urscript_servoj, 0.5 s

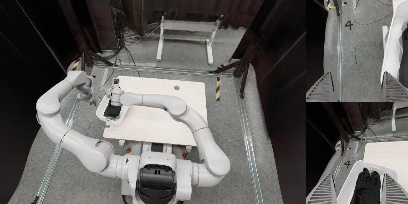R joints 22 20 -105 -64 150 4 -56, 567 353 239, 60 33 -73, 19 -94 -27, 118. L joints -59 66 148 -88 -121 62 30, 486 537 163, 14 28 -95, -3 -96 -28, 119. Camera -138 15 1299, 52 4 -86, 10 -100 2
servoj([0.3911, 0.3486, -1.8325, -1.1137, 2.6199, 0.0740, -0.9767]) # right
rq_move(3) # right
servoj([-1.0328, 1.1492, 2.5840, -1.5284, -2.1173, 1.0784, 0.5275]) # left
rq_move(3) # left

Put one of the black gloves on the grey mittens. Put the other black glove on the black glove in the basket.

servoj([0.4163, 0.3453, -1.8259, -1.1232, 2.6333, 0.0741, -0.9841]) # right
rq_move(0) # right
servoj([-1.0381, 1.1438, 2.6016, -1.5279, -2.1193, 1.0712, 0.5222]) # left
rq_move(0) # left
